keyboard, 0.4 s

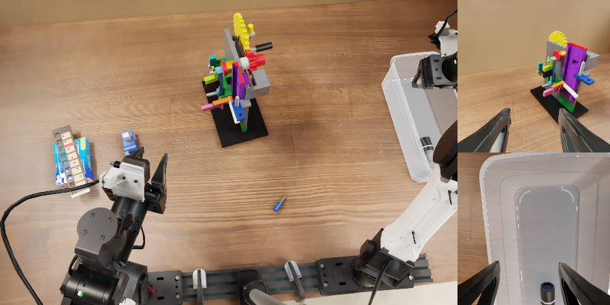R 459 760 478, -11 97 24, 99 10 7, 53. L -144 645 248, 26 14 96, 97 0 -26, 44. Camera 891, -1 93 37, 100 1 0

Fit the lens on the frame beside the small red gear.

R> d9 f26 s35 k10 q1 l3
